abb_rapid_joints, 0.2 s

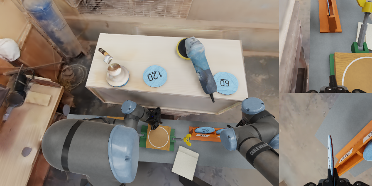R joints -76 -98 -131 -67 66 -111, 347 -490 932, -30 -48 -82, 68 50 -54, 5. L joints -95 -127 -129 -17 52 -272, 412 -9 814, -10 -61 -79, -100 7 7, 0. Camera 252 84 1770, 35 5 -94, 6 -100 -3
T_ROB_R: MoveAbsJ [-76.0,-98.0,-130.8,-67.4,66.5,-110.8], vmax, fine, tool0;
T_ROB_R: g_MoveTo 4.8;
T_ROB_L: MoveAbsJ [-95.3,-127.5,-128.8,-16.7,52.0,-271.9], vmax, fine, tool0;
T_ROB_L: g_MoveTo 0.0;

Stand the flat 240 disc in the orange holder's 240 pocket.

T_ROB_R: MoveAbsJ [-96.7,-108.0,-121.6,-55.0,81.1,-106.8], vmax, fine, tool0;
T_ROB_R: g_MoveTo 0.0;
